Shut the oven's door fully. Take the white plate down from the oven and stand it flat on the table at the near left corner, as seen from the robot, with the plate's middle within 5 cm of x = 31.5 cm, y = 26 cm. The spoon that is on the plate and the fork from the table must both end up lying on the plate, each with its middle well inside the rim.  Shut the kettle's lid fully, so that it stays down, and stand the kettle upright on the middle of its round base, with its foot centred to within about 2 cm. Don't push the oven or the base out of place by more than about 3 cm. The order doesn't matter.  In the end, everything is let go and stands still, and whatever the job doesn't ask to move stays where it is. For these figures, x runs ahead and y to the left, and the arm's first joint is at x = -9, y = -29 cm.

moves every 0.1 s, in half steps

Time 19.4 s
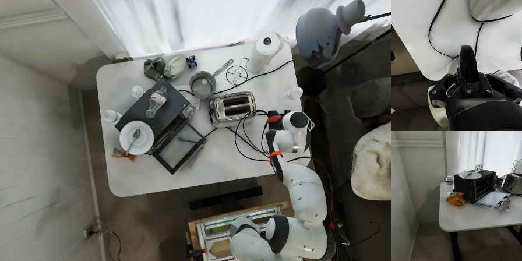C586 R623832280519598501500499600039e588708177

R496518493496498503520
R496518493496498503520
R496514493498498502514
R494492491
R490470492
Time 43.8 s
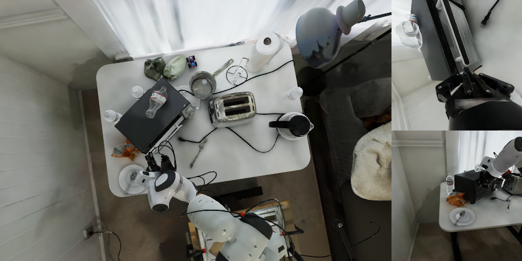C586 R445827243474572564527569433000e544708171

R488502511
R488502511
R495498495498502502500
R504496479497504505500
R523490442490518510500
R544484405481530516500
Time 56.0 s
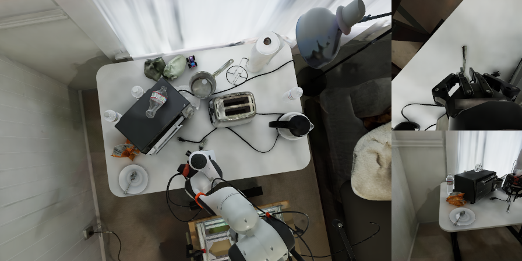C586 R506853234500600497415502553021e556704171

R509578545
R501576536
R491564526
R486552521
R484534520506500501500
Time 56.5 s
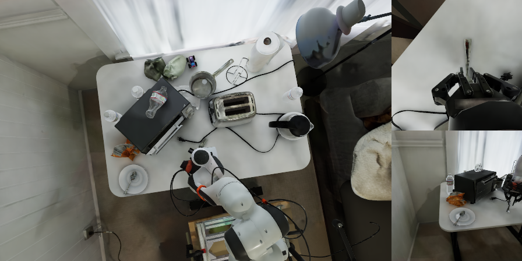C586 R509865238500600497415502553022e554710181

R486520519506500501500
R488512519506502501500
R489508518506502501500
R491508516506502501500
R491508514506502501500
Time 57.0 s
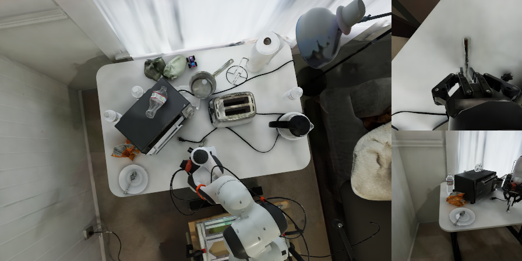C586 R509866238500600497415501552022e553711182

R492508512506502501500
R493506507
R497504505
hold
hold
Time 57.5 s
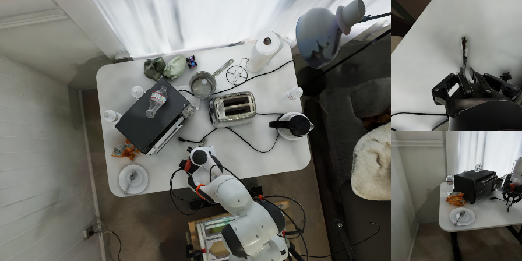C586 R507867240500600500415500553022e552713183

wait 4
R503500495
R507502494
R509506494
R509508492
R507508493
R504506491
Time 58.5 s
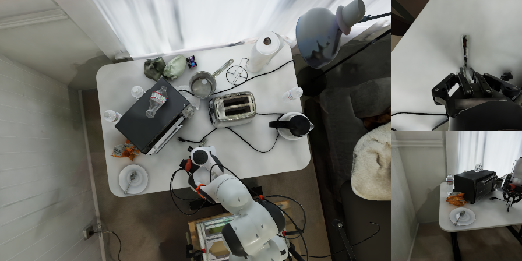C586 R508868240500600500415500553022e552713183

R503504493
R503504493
R503502493
R503502493
R503502495
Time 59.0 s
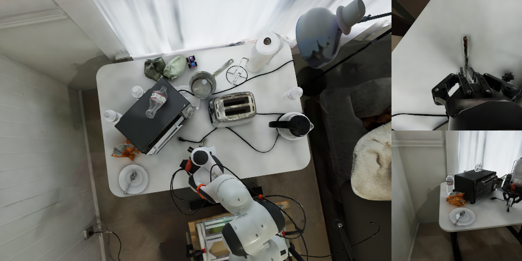C586 R508868240500600500415500553022e552713183

hold
hold
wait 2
R500498500500500500493
R500498500500500500493
R500498500500500500488
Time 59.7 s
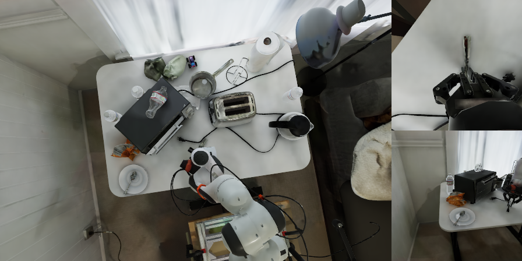C586 R509869239500600500415500553014e552713183

R500498500500500500494
R500498500500500500486
R500498500500500500490
R500498500500500500490
R500498500500500500490
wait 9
R500490500
R500484500
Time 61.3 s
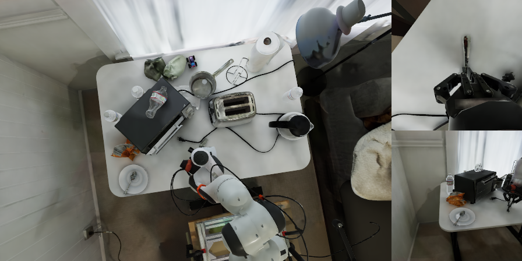C586 R509869239500600500415500553010e552713183

R500474498
R501466496
R502466491
R504468489
R505478487494500499490
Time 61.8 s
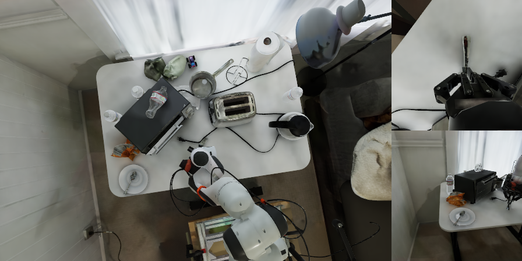C586 R508864241499600503415498553010e553710180

R507486486494500499490
R507494486494498499490
R507498486493498497490
R506498489493498497490
R506498489493498497490
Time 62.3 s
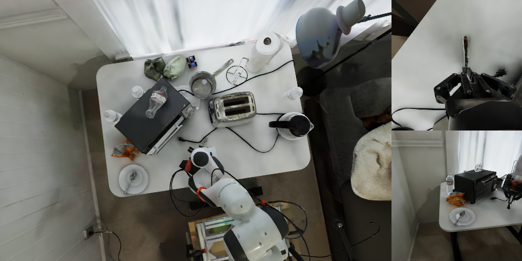C586 R508863240500600502416499554010e554710179

R503496493
R502496498
hold
hold
hold
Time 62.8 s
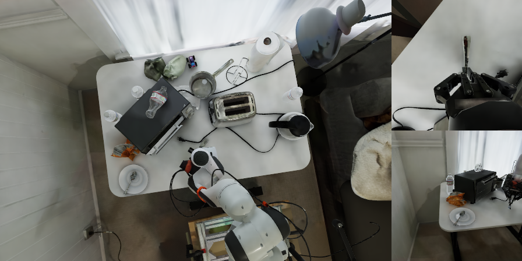C586 R509862239500600500415500553010e554709178

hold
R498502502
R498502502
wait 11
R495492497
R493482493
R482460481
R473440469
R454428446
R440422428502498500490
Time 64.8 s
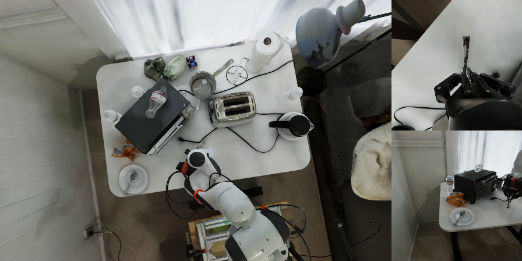C586 R503857236499600499415500552004e554707175

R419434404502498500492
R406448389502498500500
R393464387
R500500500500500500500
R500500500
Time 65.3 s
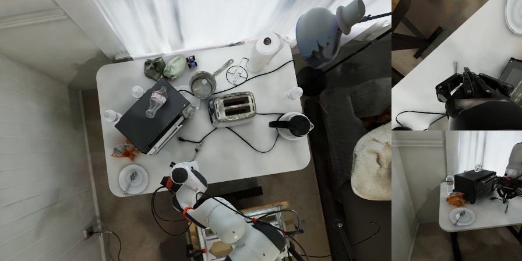C586 R486850222499600499413500549000e551704167

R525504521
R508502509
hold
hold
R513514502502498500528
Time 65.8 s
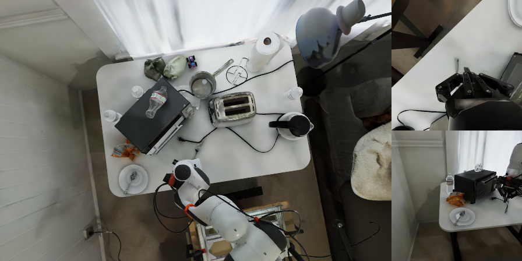C586 R488850224499600498414500550001e551704168

R529528504502496500528
R546546507502496498525
R557562511504496499516
R546568513506496501506
R533568510507496503500
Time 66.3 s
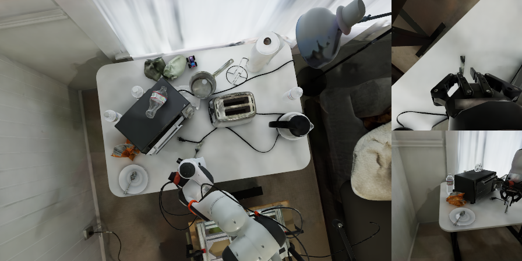C586 R496858225501600497413502550028e551706172

R515558505507496503500
R505546503507498503500
R498528502507498503500
R496514503507500503500
R495504505507502503500
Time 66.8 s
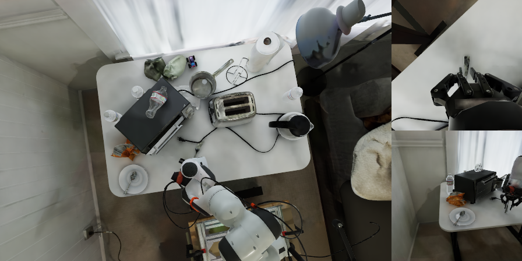C586 R497865224501600497412502548028e549709176

R495502507507502503500
R495500507507502503500
R497500507507502503500
R499502504
hold
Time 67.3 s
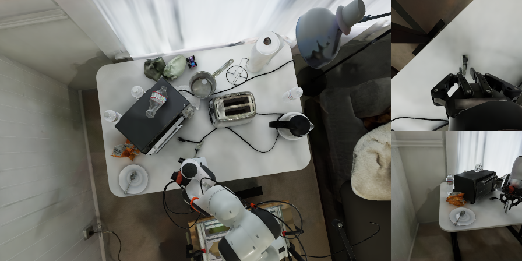C586 R497865226500600500412500548028e548709176

R502502498
R503502495
hold
hold
hold
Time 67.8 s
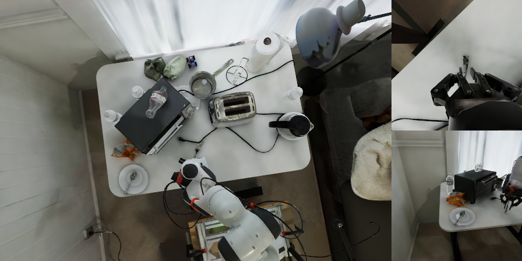C586 R497865225500600500413500548028e548710177

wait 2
R500502500
R502508500
R502512500
R502516500
R500518500
R500520500
R498516500
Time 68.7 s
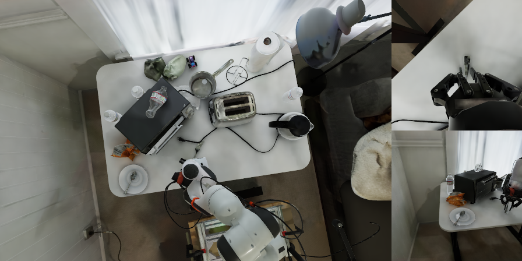C586 R498867225500600500412500548028e547710177

R498510500
R496506501
R496504503
R496504503
R496504503
R496504503
R496504503
R497502505
R497502505
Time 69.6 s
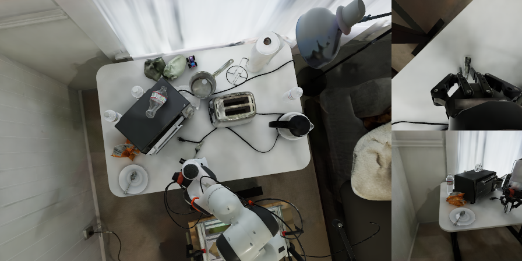C586 R497868225500600500413500548028e547711178

R499500504
R498500502
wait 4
R502500498
R500502498
R500502498498500498494
R500504500498500498494
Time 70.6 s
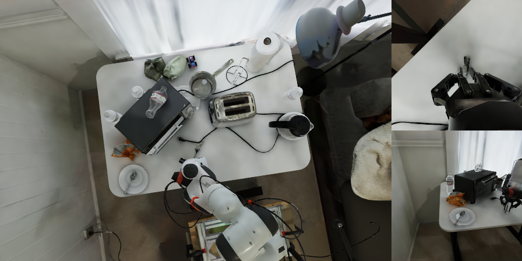C586 R497869225500600500413500548023e547711179

hold
R500504500
R502504500
R502504498
R502504498
R502504498
R502504498
R502504498
R502504498
R502504498
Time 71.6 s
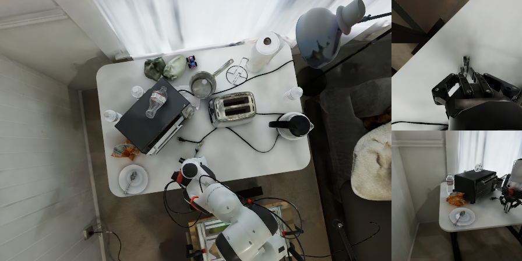C586 R497869226500600500412500548021e546712179

R502504498
R502504498
R502504498
R502502498
R502502498500500500491
R502502498500500500491
R502502498500500500480
R503502495500500500484
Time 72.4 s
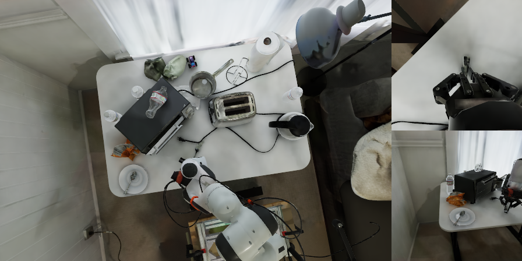C586 R497869226500600500412500548015e546712179

R503502495500500500484
R503502495500500500484
R503502495
R503502495
R503502495
R503502495
R503502495
R503502495
R503502495
R503502495
R503502495
R503502495
R503502495
R503502495
R503502495
R503496493
R504490491
R503486485
R501480477
R499478467
R496476460
R495474454
R493470455
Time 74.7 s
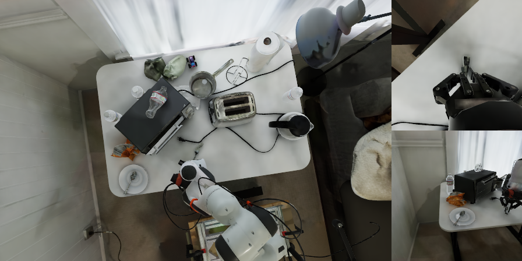C586 R496869222501600499412501548015e546711177

R494470460
R496468468
R498470480
R498468488
R499470494
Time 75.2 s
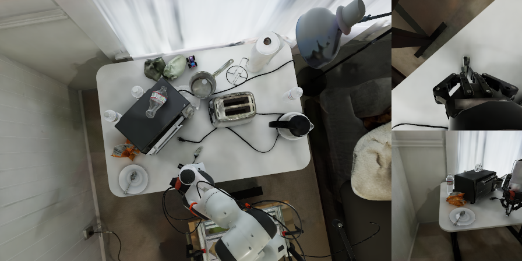C586 R495869217502600499412502547015e545710176

R497470496
R497470496
R497470496
R499472496
R500480498
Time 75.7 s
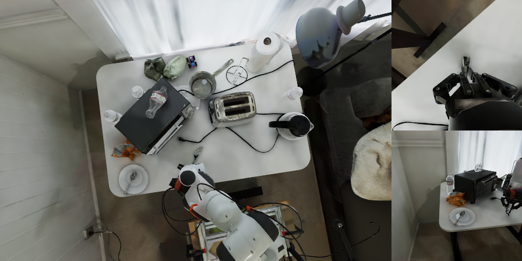C586 R495866217501600500412501548015e546708174

R502488498
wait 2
R500506502
R498506502
R499506504
R499506504
R499506504
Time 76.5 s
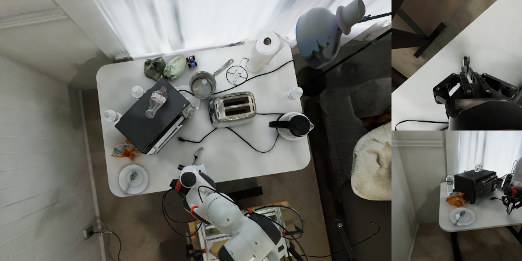C586 R495864217500600500413500549015e547707172

R496506503
R496506503
R496506503
R495504503
R495502505
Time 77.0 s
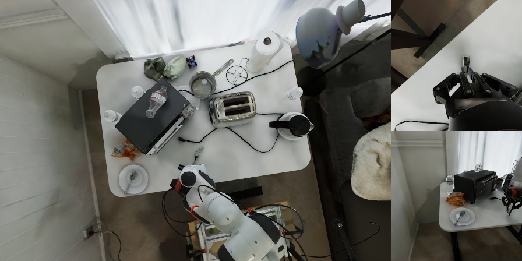C586 R495865217500600500413500549015e547707172

R496500503
hold
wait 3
R495500497
R489500494
R480500490
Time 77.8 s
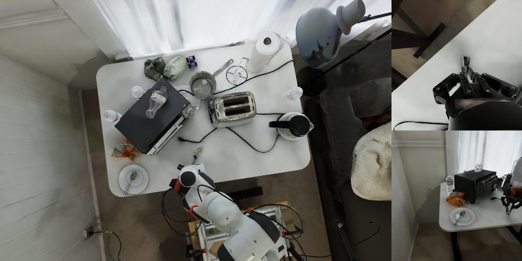C586 R494865217500600500412500548015e547708173

R473500487
R464500483
R457500480
R452502477
R452502477
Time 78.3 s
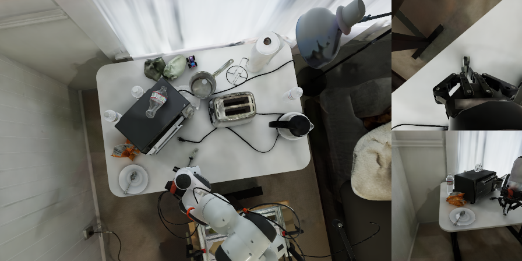C586 R487864214499600500412499547015e544708172

R454502477498502498490
R454502477
R456502476
R456502476
R456502476
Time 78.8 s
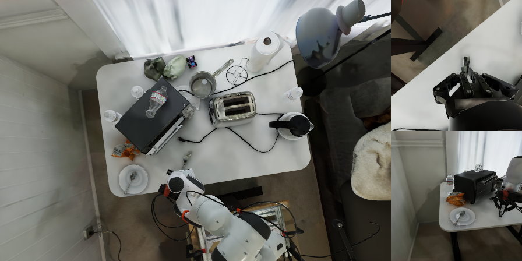C586 R480865210498600500412498547015e541709172

R454502477
R454502477
R454502477497502496490
R454502477
R456502476
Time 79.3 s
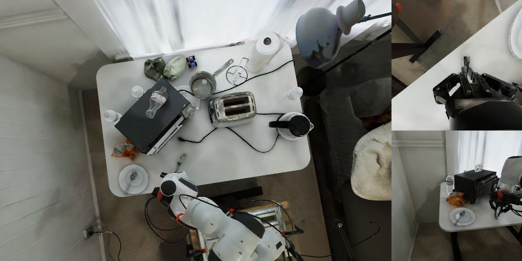C586 R470864206498600499411498546015e537711171

R456500476
R456500476
R454498477
R454498477
R454496477
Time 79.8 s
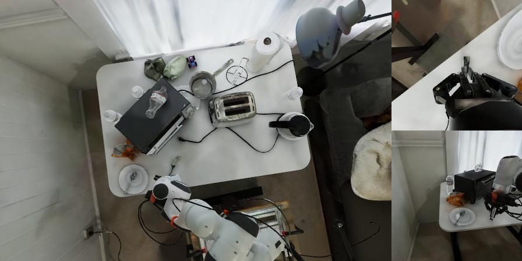C586 R462864202498600499411498546015e534712170

R454496477
R455494479499502496490
R457492478
R457492478
R457492478
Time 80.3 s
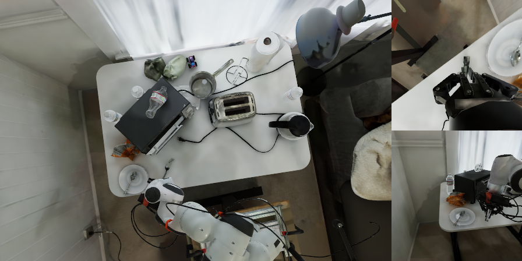C586 R453862199498600499411498545015e531714169

R457492478
R455492479497502496490
R455492479
R455494479
R457496478
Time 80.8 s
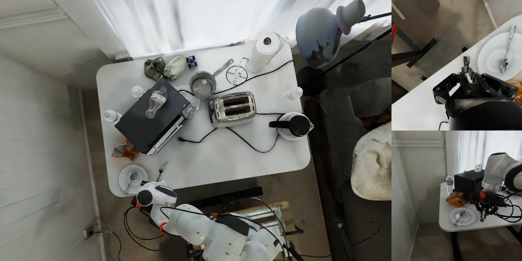C586 R445860195498600498411499545015e528715168

R457498478
R457498478
R455500479
R455500479
R455502481
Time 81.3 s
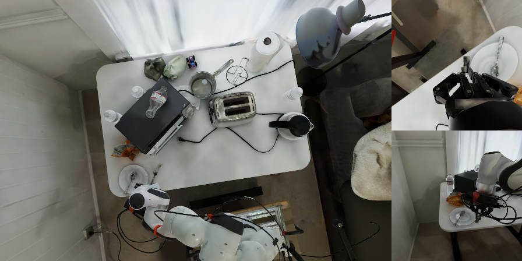C586 R437859192498600498411499545015e525717167

R455502481
R455504481499502496490
R455504481
R455506481
R455506481
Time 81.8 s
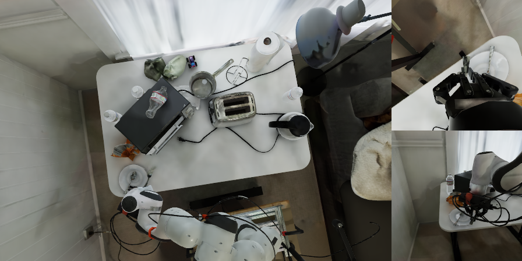C586 R430859189497600498410499544015e521720167

R455506481
R455506481499502496490
R456504483
R456504483
R456504483
